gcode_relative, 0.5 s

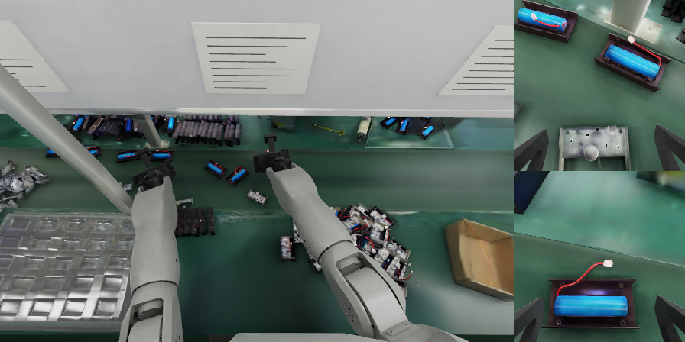R 708 7 27, 68 14 -72, 21 -98 1, 89. L 631 437 36, 61 35 -71, 50 -87 0, 89. Base. Head 0 60. Camera 163 62 878, 49 -1 -87, 0 -100 1

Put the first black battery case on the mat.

T1 G91 G1 X2.1 Y-5.4 Z-5.6 A-0.4 B-0.4 C-0.5 S89.7
T2 G91 G1 X-2.0 Y3.2 Z-6.0 A0.4 B-0.2 C0.4 S89.1
